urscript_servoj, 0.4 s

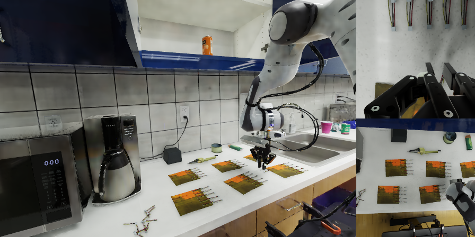R joints -4 24 -19 -135 17 156 47, 459 -217 36, 0 -1 -100, 100 6 0, 21. Camera -46 487 424, 91 -39 -13, -40 -91 -5
servoj([-0.0715, 0.4160, -0.3283, -2.3533, 0.3047, 2.7303, 0.8259])
rq_move(195)

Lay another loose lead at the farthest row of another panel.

servoj([0.0125, 0.3143, -0.2842, -2.4726, 0.2183, 2.7576, 0.7416])
rq_move(196)
